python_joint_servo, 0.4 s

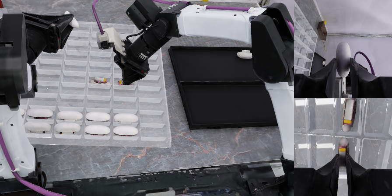R joints 42 130 103 -39 -25 -42, 338 74 36, -3 56 -83, 100 0 -4, 13. L joints 5 93 26 65 29 -90, 401 229 181, 92 -40 -2, 2 1 100, 22. Camera -266 190 713, 61 -20 -77, -12 -98 16
right.servo_j([0.736, 2.275, 1.792, -0.687, -0.444, -0.733])
right.gripper.move(0.013)
left.servo_j([0.091, 1.627, 0.461, 1.141, 0.500, -1.566])
left.gripper.move(0.022)

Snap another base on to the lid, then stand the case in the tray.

right.servo_j([0.732, 2.284, 1.916, -0.813, -0.439, -0.739])
right.gripper.move(0.000)
left.gripper.move(0.000)
